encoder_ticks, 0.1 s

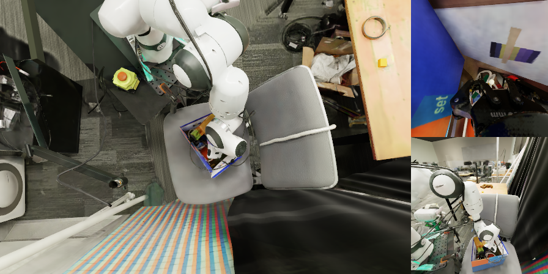R joints 10 58 -14 -114 -4 134 1, 363 -100 -295, -59 -24 -77, -9 97 -24, 45. Camera 508 -150 942, -7 6 -100, 65 76 0
2166,2709,1886,754,2007,3575,2055,45

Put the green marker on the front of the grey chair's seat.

2167,2710,1887,754,2007,3576,2056,4
